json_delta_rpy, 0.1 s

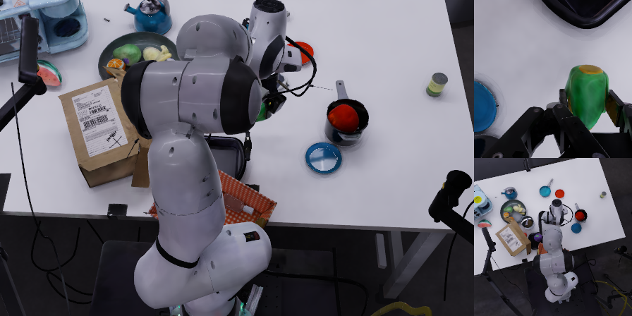R 524 -100 100, -10 1 -99, 67 74 -6, 45. Camera -352 -80 1293, 52 3 -86, 5 -100 0

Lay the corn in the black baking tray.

{"arm": {"position": {"x": -19.5, "y": 19.1, "z": -0.4}, "rotation": {"roll": 0.0, "pitch": 0.6, "yaw": -0.7}, "grip": 0.05}}
